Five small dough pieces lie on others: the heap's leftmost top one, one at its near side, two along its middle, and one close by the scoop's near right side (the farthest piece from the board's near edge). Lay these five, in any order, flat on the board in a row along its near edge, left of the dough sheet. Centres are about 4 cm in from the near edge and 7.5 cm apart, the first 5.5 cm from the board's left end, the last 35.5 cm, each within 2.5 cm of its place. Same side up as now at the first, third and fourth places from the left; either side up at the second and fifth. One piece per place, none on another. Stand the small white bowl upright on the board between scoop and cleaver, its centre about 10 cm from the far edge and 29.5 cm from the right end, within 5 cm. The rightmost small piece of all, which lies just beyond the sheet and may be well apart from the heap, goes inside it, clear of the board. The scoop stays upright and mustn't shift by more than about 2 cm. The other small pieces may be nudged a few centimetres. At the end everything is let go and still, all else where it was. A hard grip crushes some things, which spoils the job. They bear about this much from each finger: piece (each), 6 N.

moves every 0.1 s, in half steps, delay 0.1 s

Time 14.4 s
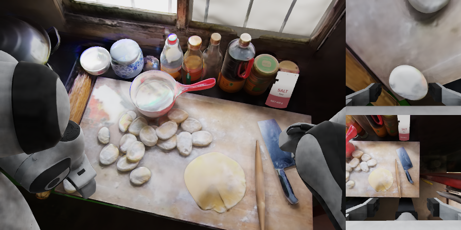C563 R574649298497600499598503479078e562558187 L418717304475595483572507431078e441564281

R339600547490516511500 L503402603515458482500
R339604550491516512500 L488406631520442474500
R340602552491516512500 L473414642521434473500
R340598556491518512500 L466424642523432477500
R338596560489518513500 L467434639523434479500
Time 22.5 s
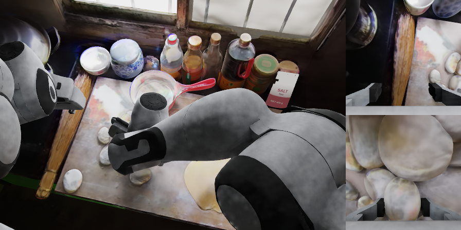C563 R467719323473595484586516452053e538587274 L410692349500600500600500498078e435559272

R473436474501484495500
R456438454503464489500
R437456433505444485500
R425474426508430481500
R421488426512424481500
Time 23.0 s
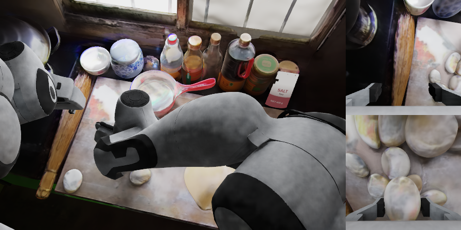C563 R458711313483596478595510471053e534584269 L410692349500600500600500498078e435559272

R422496432512420481500
R422506440512426486500
R422516444512434488500
R430530458508456493500
R440540466505472497500
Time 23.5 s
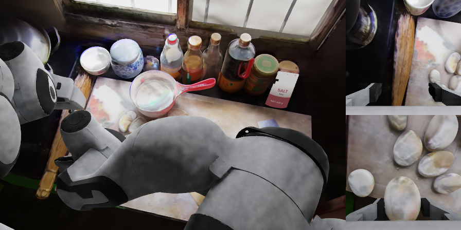C563 R443710297502598481599501513053e524586263 L410692349500600500600500498078e435559272

R460542487504486500500
R477538504503492501500
R489526516
R493516520
R495508519505496501500
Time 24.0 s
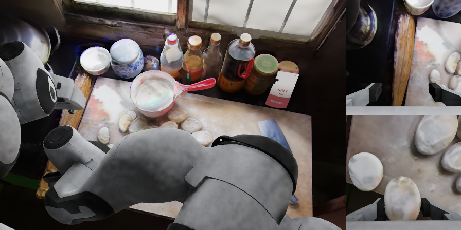C563 R439715293504598480598500518053e519590262 L410692349500600500600500498078e435559272

R496504516505496501500
R495502515505496501500
R496502512504496502500
R495502510
R495504508
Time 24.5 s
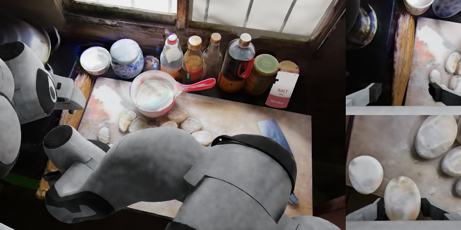C563 R438715295504598482598499519053e519591263 L410692349500600500600500498078e435559272

R499504505
R499504503
hold
hold
hold
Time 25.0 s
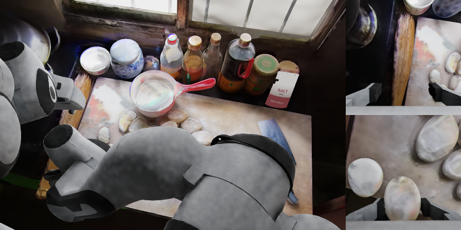C563 R438716296504598482598500519053e519591263 L410692349500600500600500498078e435559272

R498498497
R498498497
hold
hold
hold
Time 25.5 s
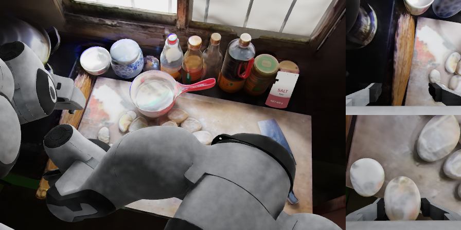C563 R438716295503598482598500519053e519592264 L410692349500600500600500498078e435559272

hold
R504506500
R504512500501500497500
R506518499
R504516500
R503516501
R504516502
R502516503
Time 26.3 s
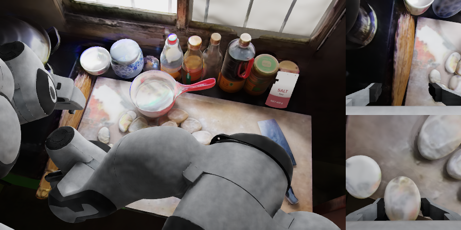C563 R438718295504598481598500520053e518593264 L410692349500600500600500498078e435559272

R502516503
R503512505
R503508505
R501504506
R501500506
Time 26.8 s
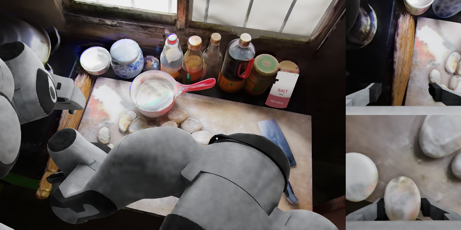C563 R439720294504598481598500520053e518594265 L410692349500600500600500498078e435559272

R501500506503502498510
R501500506503502498510
R500500504503502498507
hold
hold
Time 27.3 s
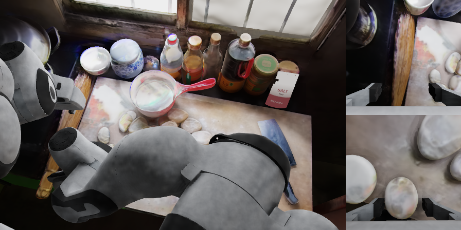C563 R439721295504598482598500520062e518594265 L410692349500600500600500498078e435559272

hold
hold
hold
hold
R502498503
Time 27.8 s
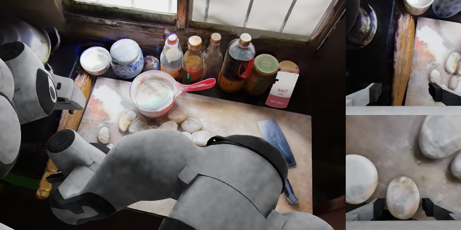C563 R438721295505598483598499519062e517594264 L410692349500600500600500498078e435559272

R504498502
hold
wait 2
R501482502
R502466503
R507442515500500500516
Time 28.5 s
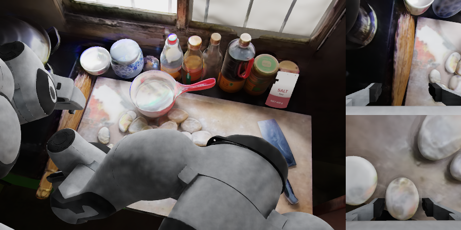C563 R438720295504599483598499519062e518593264 L410692349500600500600500498078e435559272

R510424524497500499516
R553424550497508499510
R591432574497518499500
R629446591496526500500
R654458594494530501500
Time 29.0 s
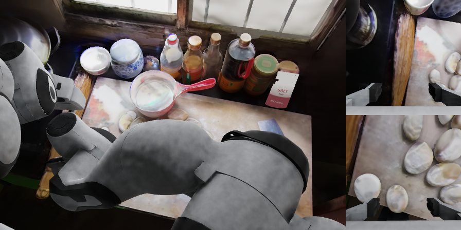C563 R445709308503599487599499512078e524587264 L410692349500600500600500498078e435559272

R662464592495530503500
R659464586496530505500
R643464587499538505500
R628466589500544507500
R582472574502552508500
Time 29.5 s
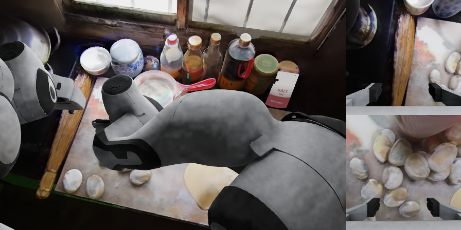C563 R474703329500599487599498488078e536581267 L410692349500600500600500498078e435559272

R542480561502556508500
R507506531501546506500
R488528512500534504500
R483538499499520505500
R484544496498510504500
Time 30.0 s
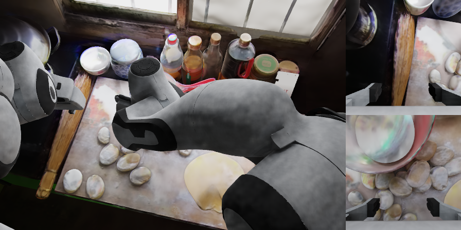C563 R480702338496599491593500463078e539580268 L410692349500600500600500498078e435559272

R488536496496506505500
R490524499498504504500
R491514501498504504500
R489508502498504504500
R489506502498504504500
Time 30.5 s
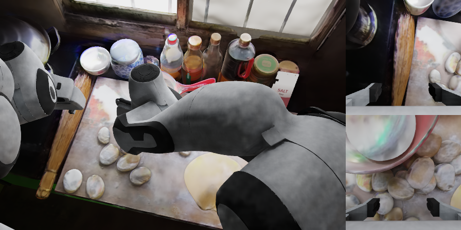C563 R480706337496599490593500462078e538582269 L410692349500600500600500498078e435559272

R489508502498504504500
R491508501
R494508501
R497506502
hold
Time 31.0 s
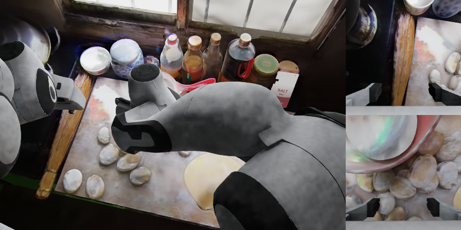C563 R479707337494599490592501460078e538582269 L410692349500600500600500498078e435559272

hold
hold
hold
hold
hold
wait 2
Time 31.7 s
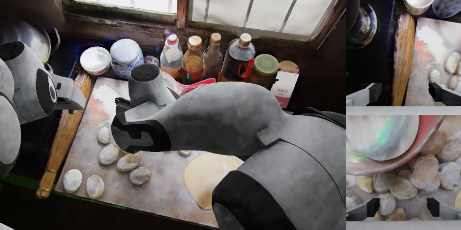C563 R478707338494599490592502461078e537583270 L410692349500600500600500498078e435559272

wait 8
R501504497
R499510498
R499516498499502498500
R497522499
R497528499
R496530500
R494532501
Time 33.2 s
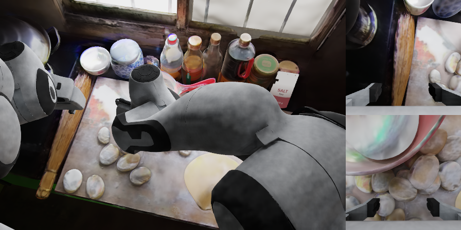C563 R479708337494599489592501461078e537583270 L410692349500600500600500498078e435559272

R492526502
R492526502
R490526503
R490524503
R490526503
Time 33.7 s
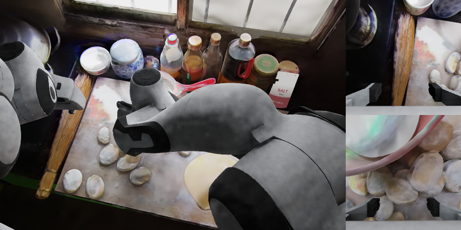C563 R479712337494599489592501460078e537585271 L410692349500600500600500498078e435559272

R490528503
R490526503
R490526503
R490528503
R490524506
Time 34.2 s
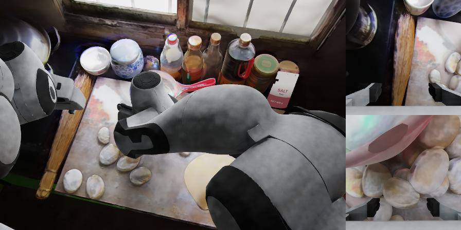C563 R479714336494599489592501460078e536586272 L410692349500600500600500498078e435559272

R492526502
R494526501
R494522501
R494518501
R492514502
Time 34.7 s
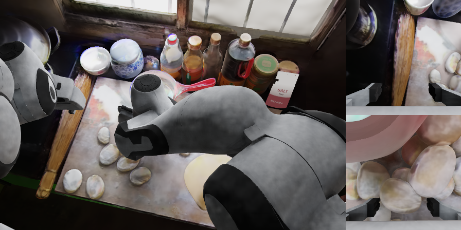C563 R479717336494599488592501460078e535587273 L410692349500600500600500498078e435559272

R493512504
R493510504
R493510504
R493510504
R495508503
R497506502
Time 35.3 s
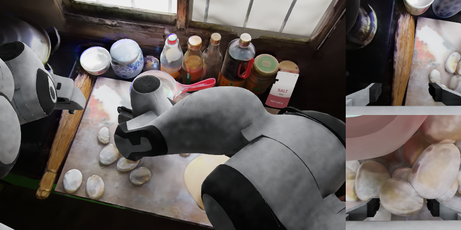C563 R478718336494599489592501461078e535588273 L410692349500600500600500498078e435559272

hold
hold
hold
hold
hold
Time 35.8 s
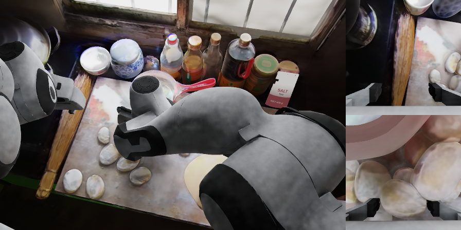C563 R478718336494599489592501460078e534589273 L410692349500600500600500498078e435559272

hold
R502498499499500498492
R502498499499500498492
hold
hold
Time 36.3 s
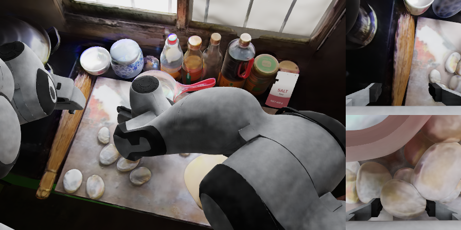C563 R478718336494599489591501459068e534589273 L410692349500600500600500498078e435559272

hold
hold
hold
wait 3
R500498500499498498496
hold
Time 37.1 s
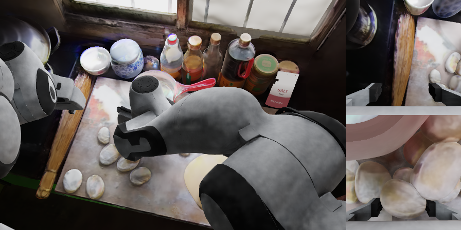C563 R478718336495599489592500460068e534589273 L410692349500600500600500498078e435559272

hold
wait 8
R499490498
R500480496
R498464492
R497450488500502500500
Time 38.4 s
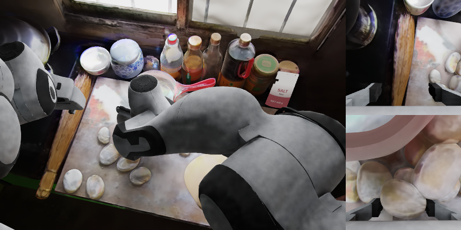C563 R478717336496599488592500461066e534588272 L410692349500600500600500498078e435559272

R478450452498520501500
R461456416498536504500
R443470371494554506500
R433478342492564510500
R431484331493570511500
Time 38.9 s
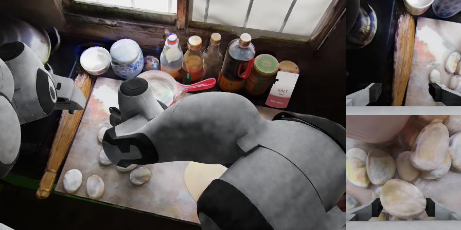C563 R468712324493599487581498442066e532584267 L410692349500600500600500498078e435559272

R438484334496574512500
R449492353497562511500
R460498370498550508500
R473506400500532507500
R482512424500520504500
